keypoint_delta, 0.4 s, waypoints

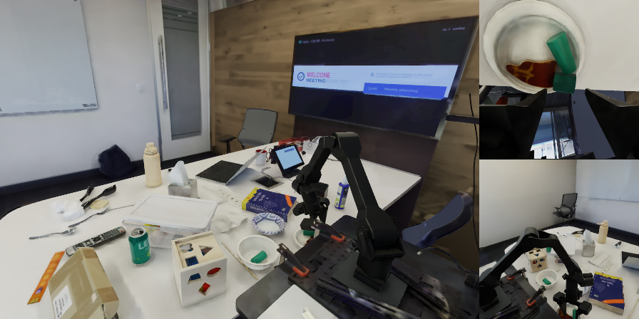R 362 592 813, 42 91 -5, 56 -21 80, 61. Camera 659, 1 35 94, 100 -4 0

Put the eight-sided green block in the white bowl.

R510527501507497500501500493
